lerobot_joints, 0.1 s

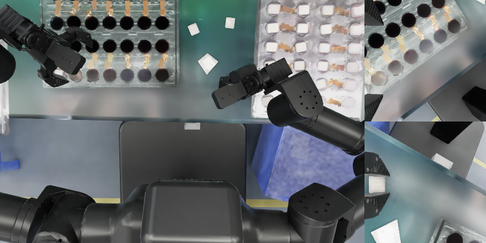R joints -24 -57 50 -136 18 41 87, 269 -127 38, -18 25 -95, 90 44 -6, 28. L joints 69 103 59 -112 13 -3 -78, 342 290 127, -15 -20 -97, -81 58 1, 108. Camera 276 7 1070, -10 0 -100, 1 -100 0
{"right_j1.pos": -24.3, "right_j2.pos": -56.7, "right_j3.pos": 50.1, "right_j4.pos": -136.2, "right_j5.pos": 17.9, "right_j6.pos": 41.4, "right_j7.pos": 86.8, "right_grip.pos": 26, "left_j1.pos": 69.1, "left_j2.pos": 103.5, "left_j3.pos": 59.4, "left_j4.pos": -111.9, "left_j5.pos": 13.0, "left_j6.pos": -2.8, "left_j7.pos": -77.9, "left_grip.pos": 100}

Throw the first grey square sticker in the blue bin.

{"right_j1.pos": -20.8, "right_j2.pos": -56.3, "right_j3.pos": 42.0, "right_j4.pos": -142.0, "right_j5.pos": 12.4, "right_j6.pos": 58.1, "right_j7.pos": 86.1, "right_grip.pos": 13, "left_j1.pos": 69.1, "left_j2.pos": 103.5, "left_j3.pos": 59.4, "left_j4.pos": -111.9, "left_j5.pos": 13.0, "left_j6.pos": -2.8, "left_j7.pos": -77.9, "left_grip.pos": 100}
